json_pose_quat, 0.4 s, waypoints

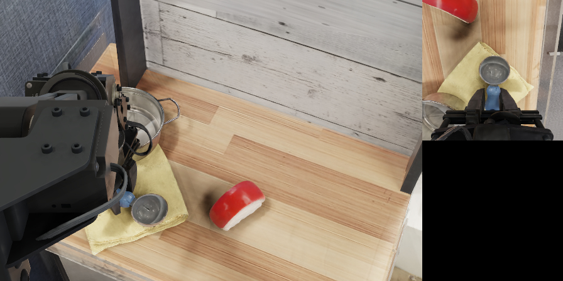R 256 118 20, 0 -1 -100, -100 4 0, 22. Camera -12 -111 601, 52 23 -82, 41 -91 0
{"arm": {"position": [0.256, 0.118, 0.020], "rotation": [0.002, 0.695, -0.719, 0.003], "gripper": 0.022}}

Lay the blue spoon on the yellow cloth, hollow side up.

{"arm": {"position": [0.255, 0.118, 0.020], "rotation": [0.002, 0.694, -0.720, 0.002], "gripper": 0.034}}
